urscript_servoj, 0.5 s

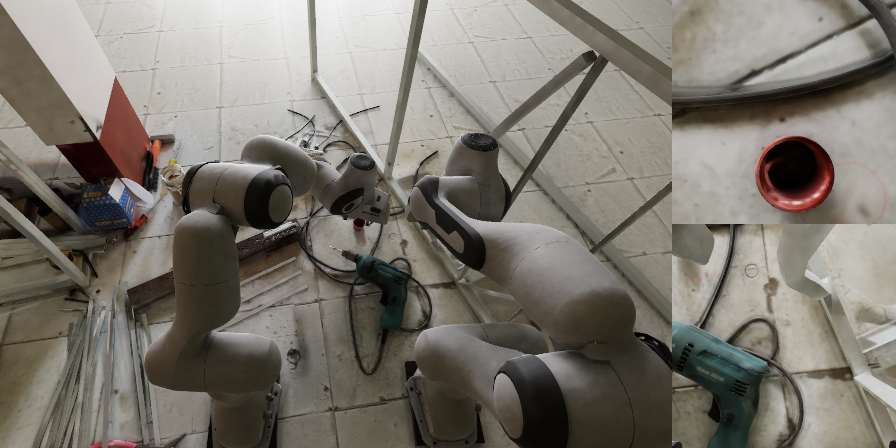R joints 1 -38 0 -159 1 119 45, 323 -253 313, -3 2 -100, 0 -100 -2, 78. L joints -5 38 -28 -115 30 146 12, 502 -64 71, 0 0 -100, -34 -94 0, 64. Camera -186 38 1127, 54 -3 -84, -4 -100 1
servoj([0.0145, -0.6610, -0.0004, -2.7760, 0.0180, 2.0815, 0.7913]) # right
rq_move(0) # right
servoj([-0.0815, 0.6644, -0.4845, -1.9999, 0.5280, 2.5405, 0.2086]) # left
rq_move(46) # left

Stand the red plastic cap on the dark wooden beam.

servoj([-0.1426, 0.8075, -0.4274, -1.8799, 0.5690, 2.5607, 0.1930]) # left
rq_move(41) # left
